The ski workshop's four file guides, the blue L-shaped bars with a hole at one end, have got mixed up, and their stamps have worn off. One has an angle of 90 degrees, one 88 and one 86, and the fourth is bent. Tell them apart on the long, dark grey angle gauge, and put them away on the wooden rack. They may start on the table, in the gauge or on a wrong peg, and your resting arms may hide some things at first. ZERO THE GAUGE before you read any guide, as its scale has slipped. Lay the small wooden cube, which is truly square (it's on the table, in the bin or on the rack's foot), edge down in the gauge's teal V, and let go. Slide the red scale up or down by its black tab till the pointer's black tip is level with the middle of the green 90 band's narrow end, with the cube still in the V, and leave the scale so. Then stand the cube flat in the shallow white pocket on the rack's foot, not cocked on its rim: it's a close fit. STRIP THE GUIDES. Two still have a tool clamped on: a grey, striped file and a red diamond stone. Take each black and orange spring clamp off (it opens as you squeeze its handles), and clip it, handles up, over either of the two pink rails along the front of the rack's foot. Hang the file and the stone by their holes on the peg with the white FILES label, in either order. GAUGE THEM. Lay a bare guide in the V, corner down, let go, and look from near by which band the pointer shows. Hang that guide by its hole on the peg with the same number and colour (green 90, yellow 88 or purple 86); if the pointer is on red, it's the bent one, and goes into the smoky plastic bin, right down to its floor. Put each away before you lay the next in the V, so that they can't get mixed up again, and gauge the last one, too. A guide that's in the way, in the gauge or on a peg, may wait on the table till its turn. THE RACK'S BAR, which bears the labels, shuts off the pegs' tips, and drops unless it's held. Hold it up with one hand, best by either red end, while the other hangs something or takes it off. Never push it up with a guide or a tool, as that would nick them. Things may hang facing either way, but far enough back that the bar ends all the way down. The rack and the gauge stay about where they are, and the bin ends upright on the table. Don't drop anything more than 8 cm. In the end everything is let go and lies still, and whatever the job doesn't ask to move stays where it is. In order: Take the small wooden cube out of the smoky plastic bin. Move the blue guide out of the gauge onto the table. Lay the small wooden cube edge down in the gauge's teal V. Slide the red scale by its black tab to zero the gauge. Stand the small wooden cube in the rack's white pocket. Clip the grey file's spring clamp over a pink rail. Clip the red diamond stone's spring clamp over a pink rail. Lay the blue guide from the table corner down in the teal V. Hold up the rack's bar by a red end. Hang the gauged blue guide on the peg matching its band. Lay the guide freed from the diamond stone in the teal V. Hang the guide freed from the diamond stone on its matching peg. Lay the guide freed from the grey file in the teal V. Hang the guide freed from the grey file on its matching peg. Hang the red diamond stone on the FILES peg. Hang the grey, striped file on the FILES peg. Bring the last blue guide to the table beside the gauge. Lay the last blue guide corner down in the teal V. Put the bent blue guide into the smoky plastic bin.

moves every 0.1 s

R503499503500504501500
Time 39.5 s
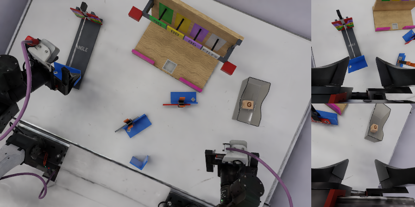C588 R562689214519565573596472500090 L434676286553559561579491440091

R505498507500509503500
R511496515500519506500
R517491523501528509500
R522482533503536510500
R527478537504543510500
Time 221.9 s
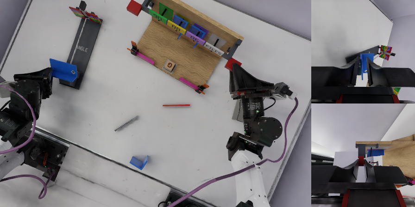C588 R556662282497499600500600501017 L407698284477563574521429567027

hold
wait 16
L499492496
L497486491
L496480486500501501500
L495477484500502503500
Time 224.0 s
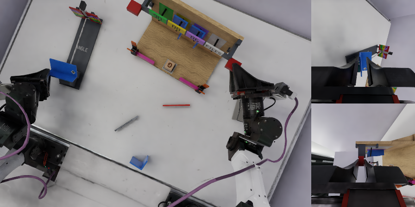C588 R556662282497499600500600501017 L407694282478562576520427565027

L496484486496508509500
L496492488493513516500
L496497491490522525500
L499498493489530532500
L500496495488538539500
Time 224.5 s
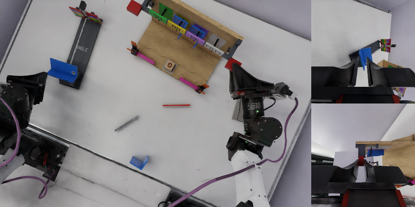C588 R556662282497499600500600501017 L407689279482561577547437561027

L501495496488544543500
L501495497488547547500
L500496497488549548500
L501497498489550549500
L501498498491551549500
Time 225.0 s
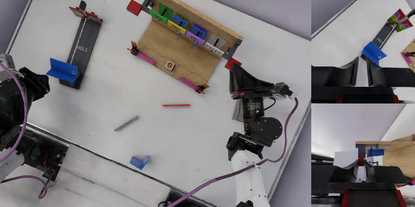C588 R556662282497499600500600501017 L407688278490564576595482527027

L503498498492553549500
L503498499494553548500
L504497502496553548500
L504497503497553547500
L505498505499553546500
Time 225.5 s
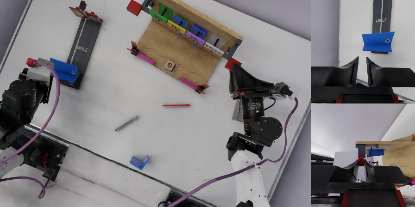C588 R556662282497499600500600501017 L409689277500568574587537466027

L506500506500552546500
L507503506501551543500
L507508505501549542500
L506510504501544538506
L506509505502540534506
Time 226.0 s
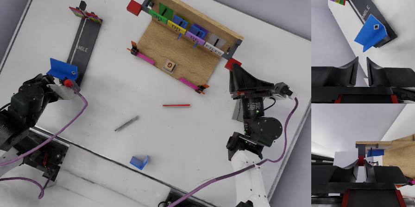C588 R556662282497499600500600501017 L411691278508570571529567431031

L507507505502534527505
L507506505502530523500
L507505504502524517500
L506504503502519513500
L505504501502512508500
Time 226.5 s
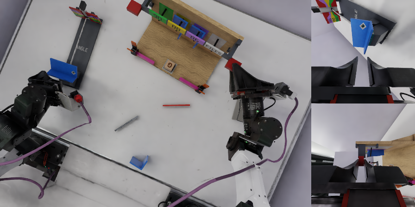C588 R556662282497499600500600501017 L412692279511571569490570429033

L504503501501508504500
L503504500501504502500
L503504500
L502504499
L502505499
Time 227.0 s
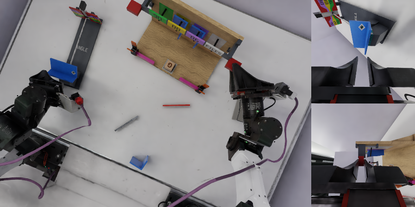C588 R556662282497499600500600501017 L412692279512571569484570430033

L502504499
L502502500
hold
hold
hold
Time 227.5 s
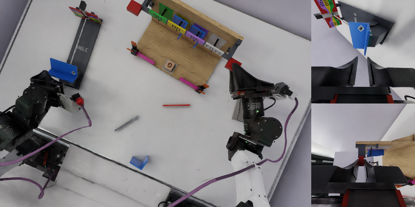C588 R556662282497499600500600501017 L413692279513571570484571431033

hold
hold
L500505502500501500500
L501510505500502501500
L501514508500503502500
L502514510501503502500
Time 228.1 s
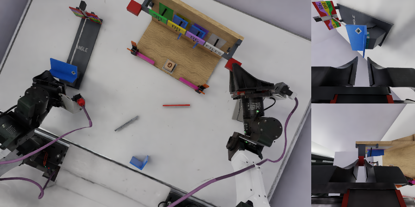C588 R556662282497499600500600501017 L413696280514571569482570431033

L502513512501503502500
L503511513502503502500
L503504511503502501500
L502499509503501500500
L501496506503500499500
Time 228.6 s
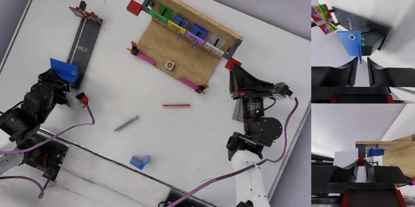C588 R556662282497499600500600501017 L414700282514572568478569432033

L499497504
L498498503
L498499502
L498499501
hold
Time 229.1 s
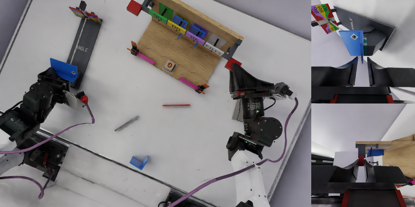C588 R556662282497499600500600501017 L414700283514571569478570433033

hold
L499500500500500500467
L500500500500500500467
L500500500500500500479
hold
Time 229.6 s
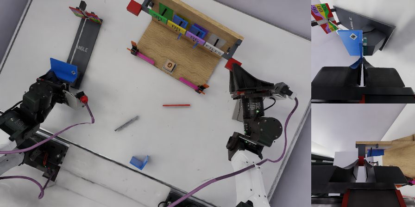C588 R556662282497499600500600501017 L414700283514571569478570432005

hold
hold
hold
hold
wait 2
L501492500
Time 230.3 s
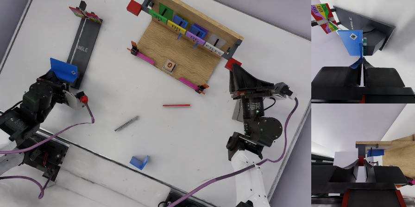C588 R556662282497499600500600501017 L414700283514571569478570432005

L501484500
L501475500
L502467502
L508464503501499496496
L512466503500498492496
